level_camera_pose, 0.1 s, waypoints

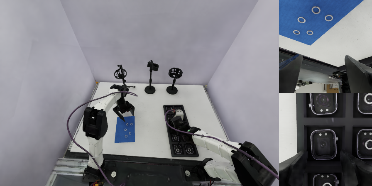R 233 790 357, 0 71 70, 100 0 0, 52. L -103 724 407, 10 99 -13, 77 0 63, 70. Camera 832, -2 75 66, 100 3 0
R558697339500571570600500500052 L474681352510599487577500563070

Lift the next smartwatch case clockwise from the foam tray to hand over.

R558698340500571570600499500054 L474681352510599488577500564070
